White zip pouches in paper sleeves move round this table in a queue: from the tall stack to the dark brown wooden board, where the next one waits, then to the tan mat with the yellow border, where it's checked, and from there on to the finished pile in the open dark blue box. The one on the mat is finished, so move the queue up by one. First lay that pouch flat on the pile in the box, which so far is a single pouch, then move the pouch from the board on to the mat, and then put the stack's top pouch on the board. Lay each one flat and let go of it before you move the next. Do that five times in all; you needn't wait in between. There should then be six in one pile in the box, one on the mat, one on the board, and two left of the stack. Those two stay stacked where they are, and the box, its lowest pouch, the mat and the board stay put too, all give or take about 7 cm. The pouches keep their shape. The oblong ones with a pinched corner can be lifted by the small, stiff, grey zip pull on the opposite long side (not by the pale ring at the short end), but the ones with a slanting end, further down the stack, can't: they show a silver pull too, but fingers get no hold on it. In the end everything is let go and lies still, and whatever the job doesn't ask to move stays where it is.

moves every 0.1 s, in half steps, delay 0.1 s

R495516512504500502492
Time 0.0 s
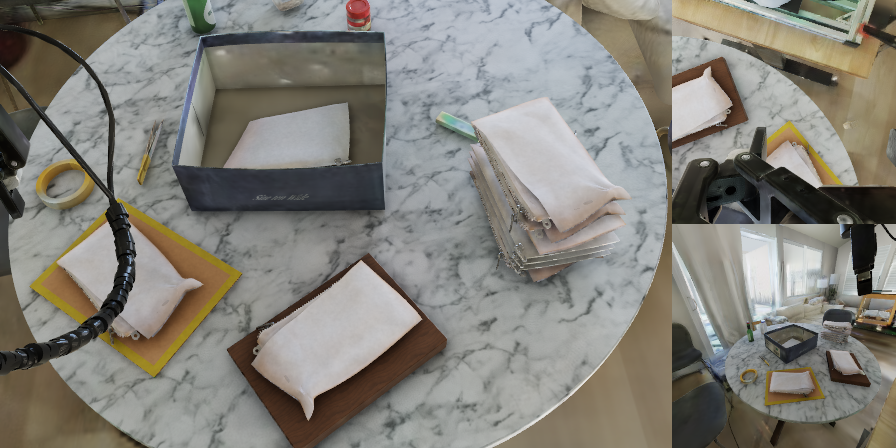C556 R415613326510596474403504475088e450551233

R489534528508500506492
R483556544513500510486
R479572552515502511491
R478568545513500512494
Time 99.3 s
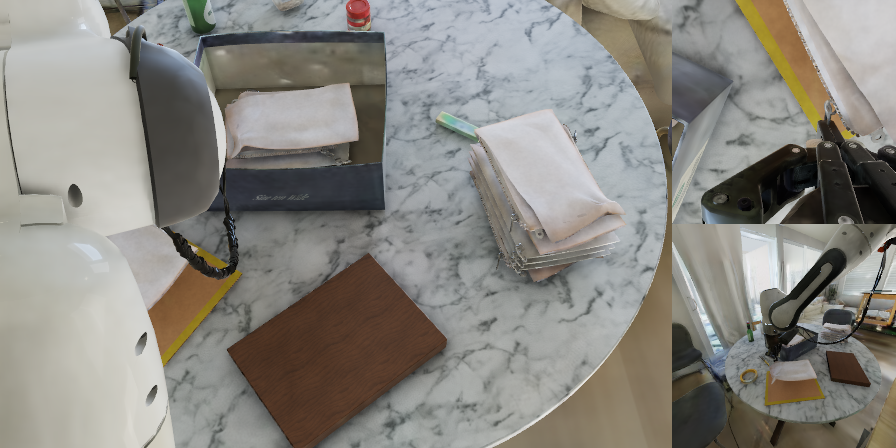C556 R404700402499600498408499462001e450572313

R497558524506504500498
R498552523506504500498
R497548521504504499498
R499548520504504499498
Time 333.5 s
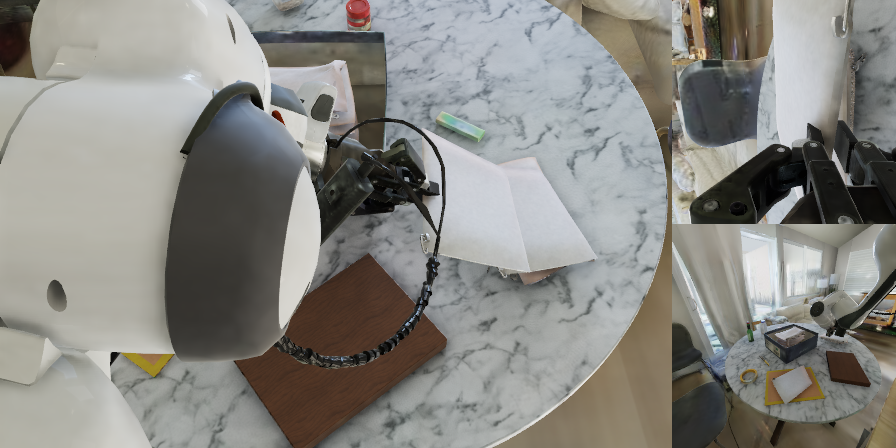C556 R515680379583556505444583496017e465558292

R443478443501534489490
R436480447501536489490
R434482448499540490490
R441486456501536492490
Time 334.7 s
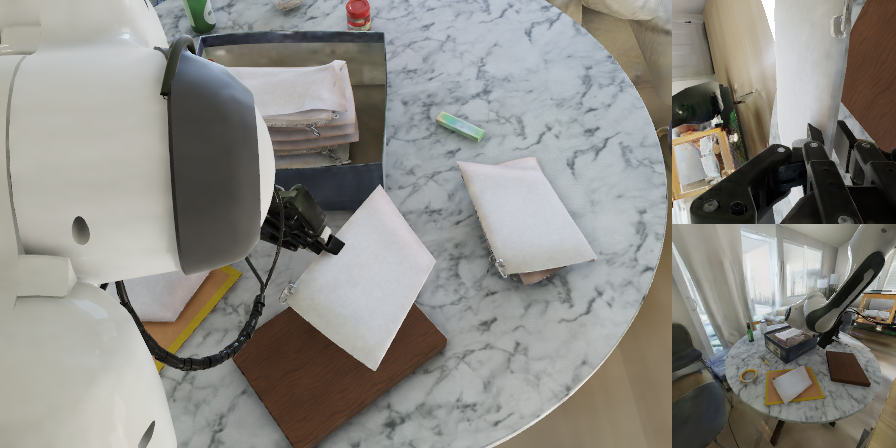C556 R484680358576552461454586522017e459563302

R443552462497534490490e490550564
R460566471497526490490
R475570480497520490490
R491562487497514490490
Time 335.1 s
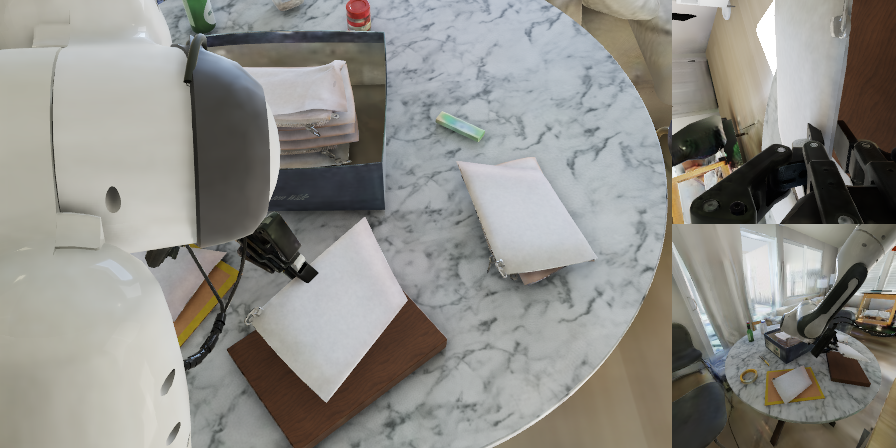C556 R476689354571551451457586528016e459569309

R498554491496510493490
R502544496498506491490
R504536499499504493490
R504526502501502492490
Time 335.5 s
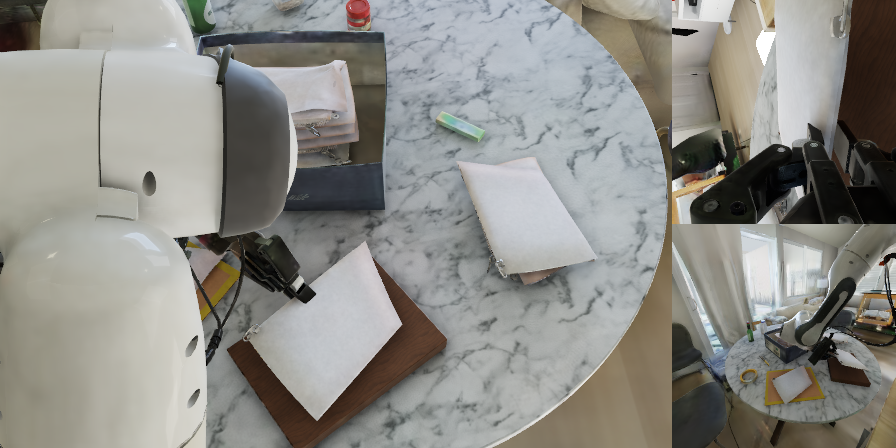C556 R474698352569550447459587528016e460575316

R505522503501500492490
R507518505502500490490
R510516505502498490490
R510512505503498492490
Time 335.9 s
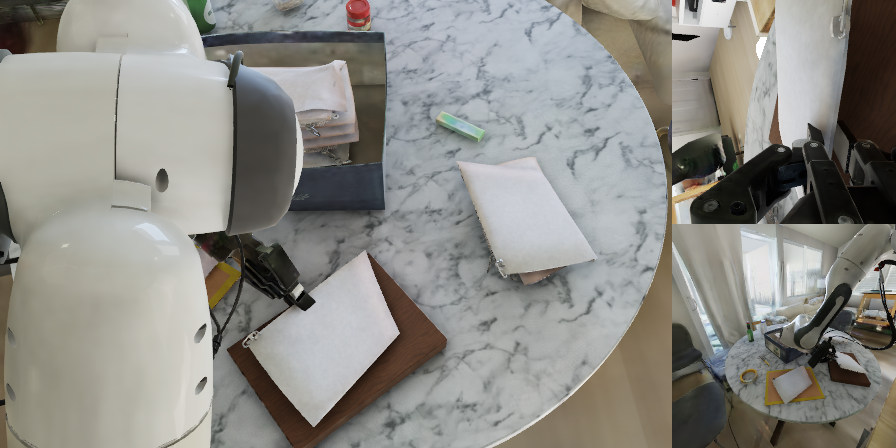C556 R474702352568549445459587528016e460578318

R510512505503498492490
R512512505503496492490
R512514505502496493490
R512516505502496493490
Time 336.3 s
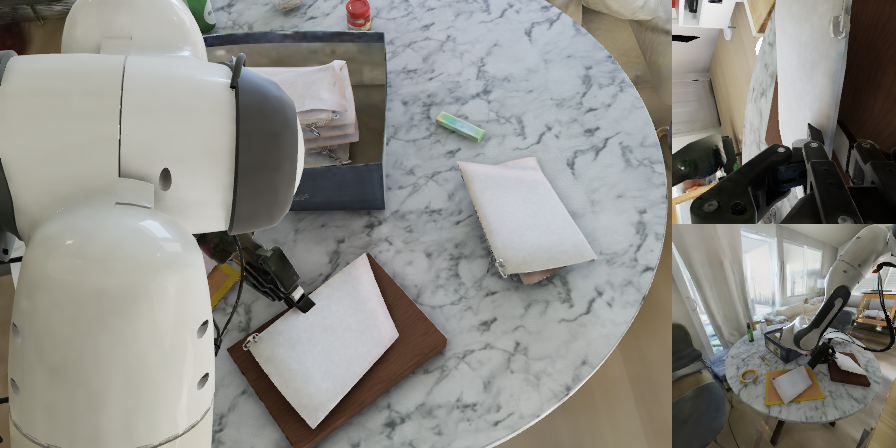C556 R474704352568549445460587528016e460579319

R512514505502496493490
R512514505502496493490
R512514505502498493490
R512512505500498494490
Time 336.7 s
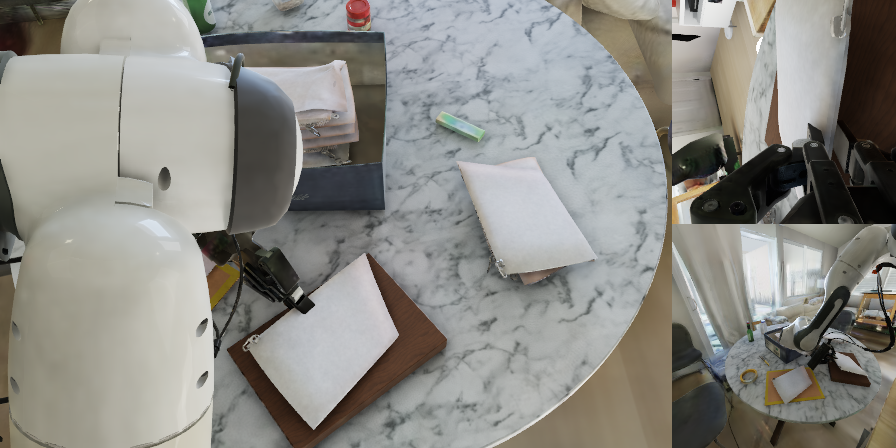C556 R474704352568549445460587528016e460580319

R512512505
R512510505
R512510505
R512508505
R512506505502496496514
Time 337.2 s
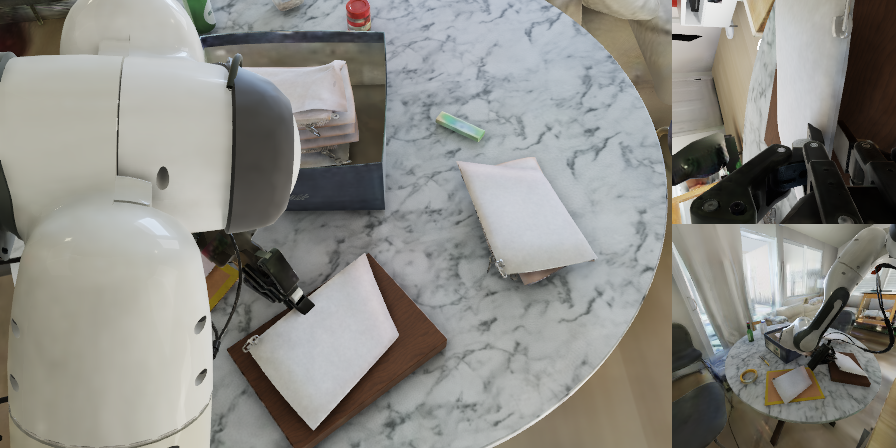C556 R473705352569548445461588528016e460580320

R511502506
R509500508502496496510
R505494506
R496490511
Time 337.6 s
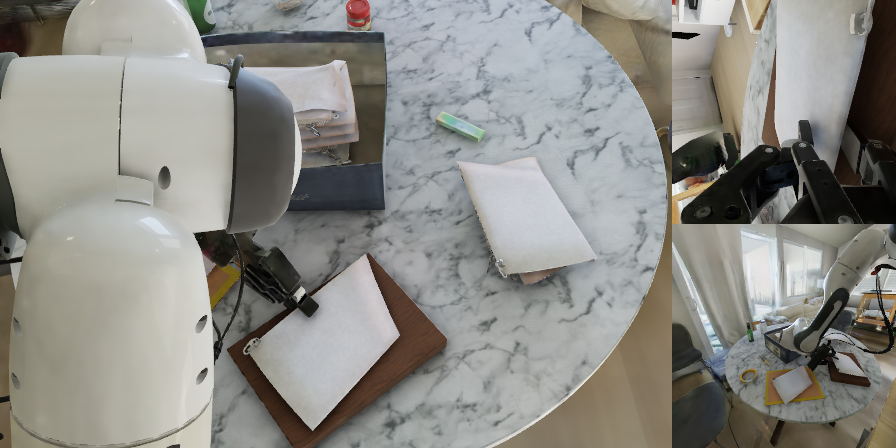C556 R474706352569549446461587529028e460581320

R489488518
R477484525
R467480529
R464464526498500494500
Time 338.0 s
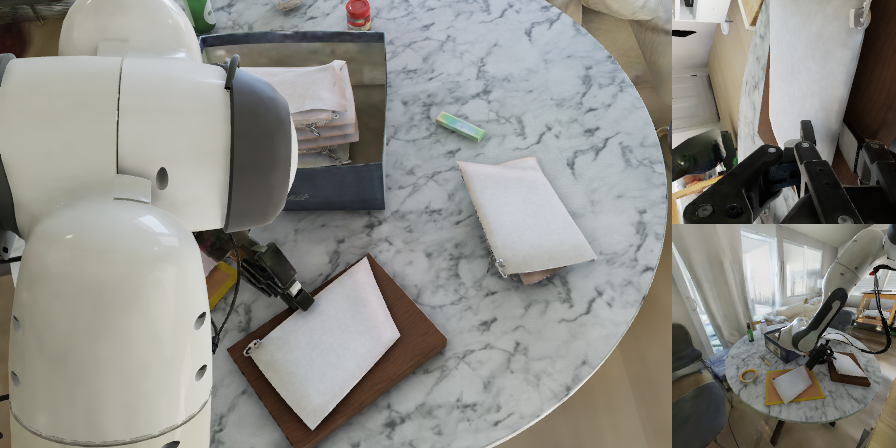C556 R472706355569550448460587530026e459581321

R463450521495502494500
R474424509495502497514
R484402500495502497514
R495378494500502506522
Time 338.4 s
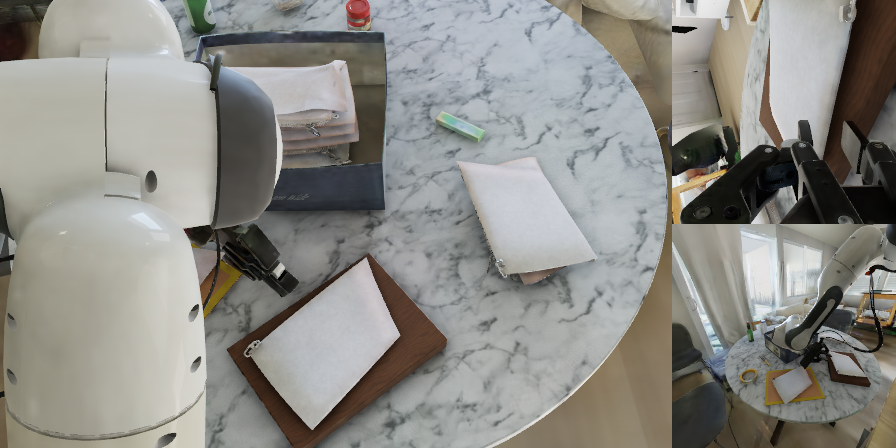C556 R467701360570549449461587530034e456581320

R498356489505502512513
R503366485513502521523
R508386475519502526514
R509422468523500530523
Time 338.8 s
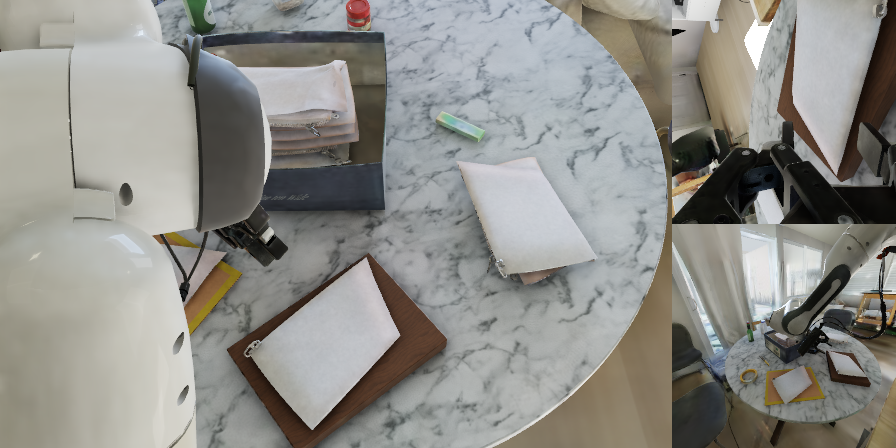C556 R465686363565557450455582534056e457572312

R511452464525500532516
R511468461526498533521
R510476462526498533512
R510480462517498523510
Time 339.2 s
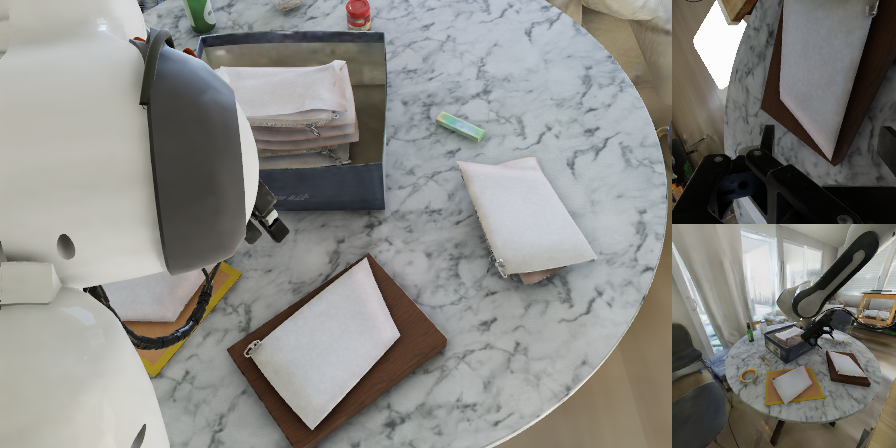C556 R465680364553574459441567545082e457561298

R509480461509498511500
R504486465
R500492469
R499494472
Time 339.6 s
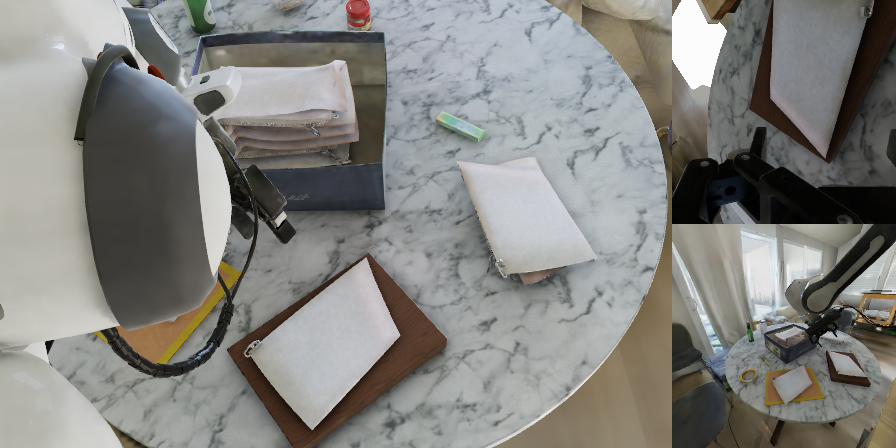C556 R466678362548580464436560548088e456556290

R502492475
R503490479
R504490486
R502492493
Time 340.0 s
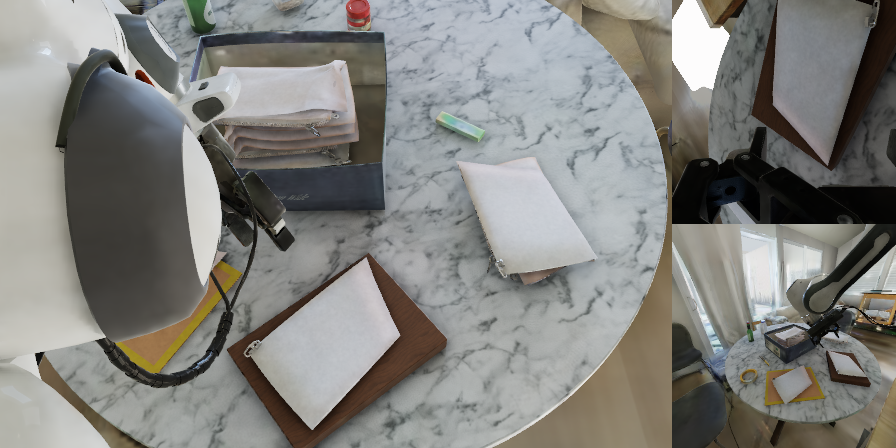C556 R466678360548580463436560548088e455555288

R500496497
hold
R500504503
R500504503
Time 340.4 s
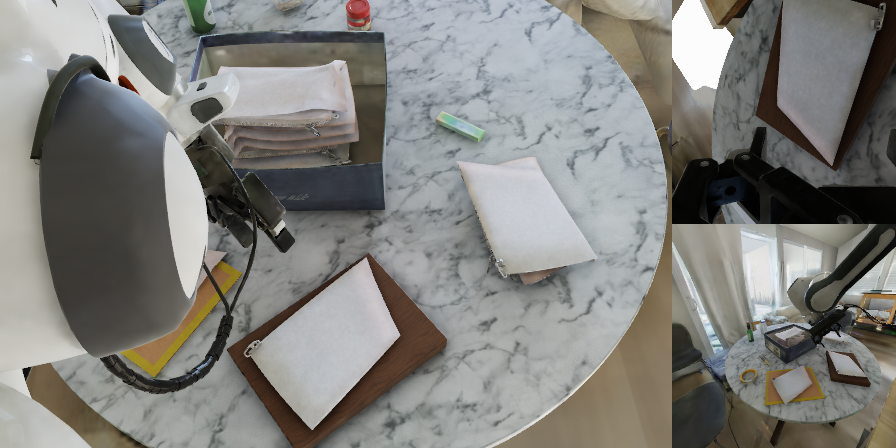C556 R466677359548580464436560548088e454554286

R500504503
R500504503
R500504503
R500504503
R500504503
R500504503
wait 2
R500500503
R501498504
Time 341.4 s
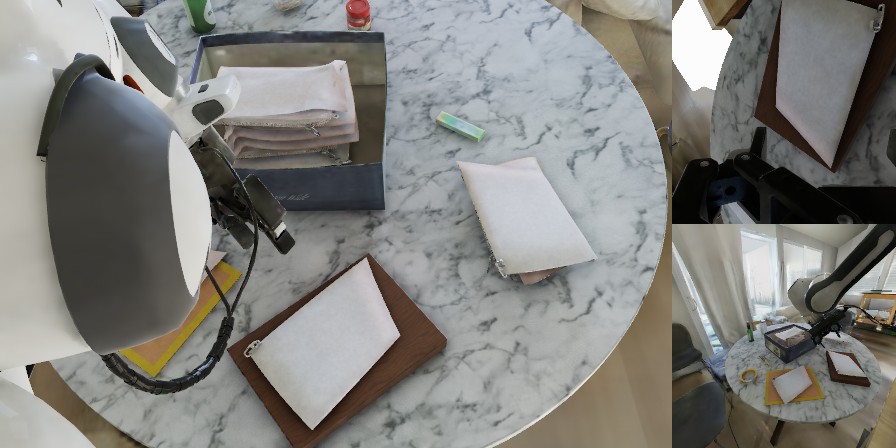C556 R466677359548580464436560548088e455554287

R501498504
R501498504
R501498504
hold
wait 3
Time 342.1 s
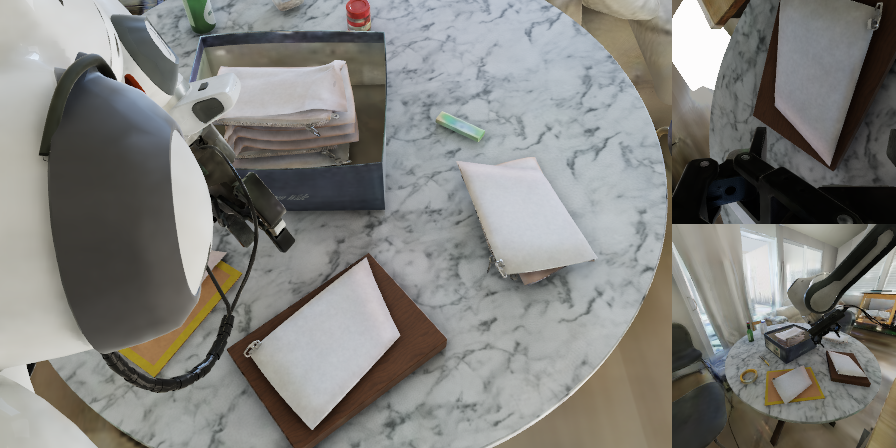C556 R466677359548580464436560548088e455555287

hold
hold
hold
hold
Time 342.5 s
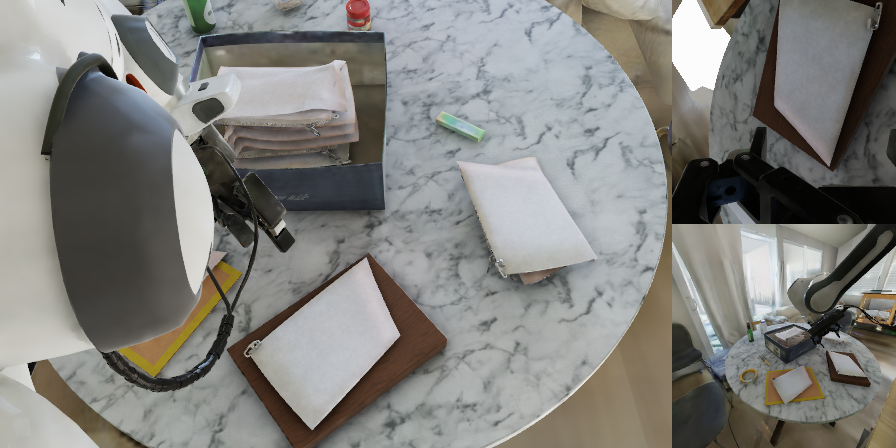C556 R466677359547580464436560548088e455555287

hold
hold
hold
hold
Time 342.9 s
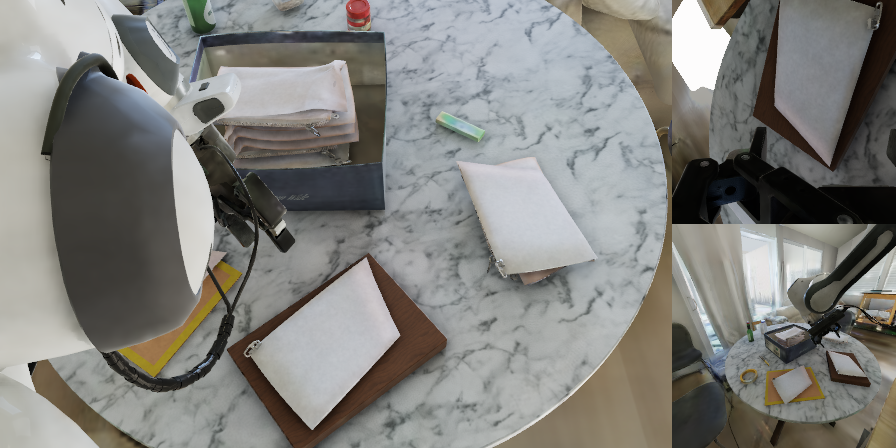C556 R466677359547580464436560548088e455555287

hold
hold
hold
hold
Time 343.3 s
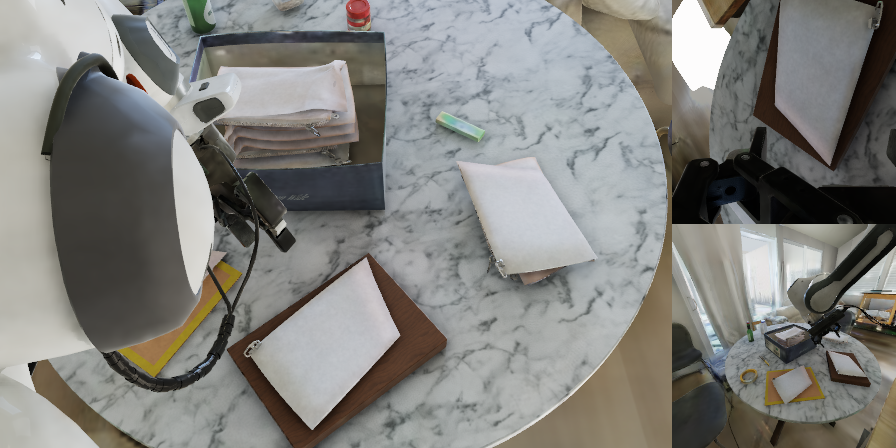C556 R466677359548580464436560548088e455555287

done
